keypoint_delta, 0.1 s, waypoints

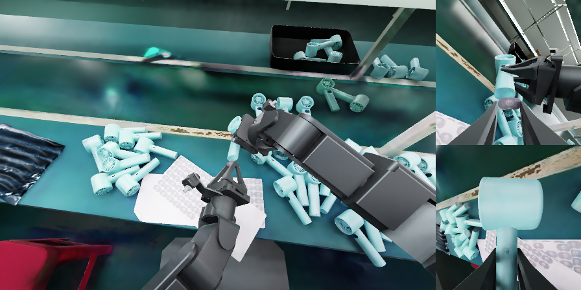R 55 472 288, -46 83 33, 79 55 -29, 22. L 34 450 193, 23 18 96, 61 -79 0, 27. Base. Camera 636, 0 87 50, 100 0 0

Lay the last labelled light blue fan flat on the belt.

R501500500516513494481488506 L501508513497504501502497501 B500500500
